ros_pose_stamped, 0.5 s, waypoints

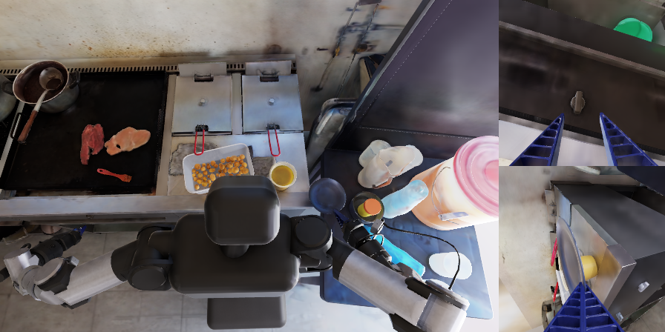R 137 -369 293, 87 31 -39, -37 -13 -92, 2. L 121 688 128, 53 -7 -85, -21 95 -21, 45. Camera -39 -37 1279, 35 -1 -94, -3 -100 0
right_pose: {position: {x: 0.1373, y: -0.3692, z: 0.2931}, orientation: {x: -0.681, y: 0.483, z: -0.317, w: 0.451}}
right_gripper: {position: 0.0021}
left_pose: {position: {x: 0.1208, y: 0.6884, z: 0.1276}, orientation: {x: -0.131, y: 0.951, z: -0.074, w: 0.268}}
left_gripper: {position: 0.0450}

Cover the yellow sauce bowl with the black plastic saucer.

right_pose: {position: {x: 0.2301, y: -0.2654, z: 0.3165}, orientation: {x: -0.769, y: 0.321, z: -0.212, w: 0.511}}
right_gripper: {position: 0.0000}
left_pose: {position: {x: 0.1209, y: 0.6884, z: 0.1277}, orientation: {x: -0.132, y: 0.951, z: -0.073, w: 0.269}}
left_gripper: {position: 0.0451}
